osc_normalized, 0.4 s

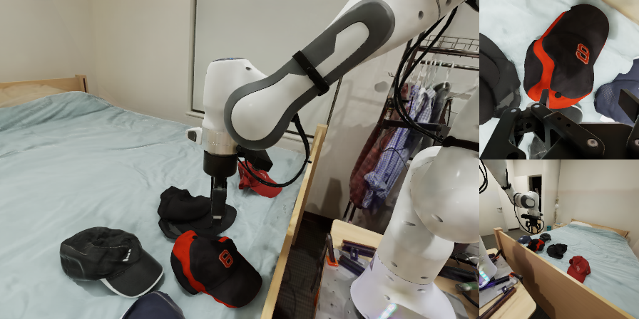R 418 97 218, -2 4 -100, -50 86 4, 87. Camera 200 516 589, 35 -84 -43, -90 -43 10

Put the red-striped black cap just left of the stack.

[0.051, 0.003, 0.264, 0.000, 0.000, 0.000, -1.00]
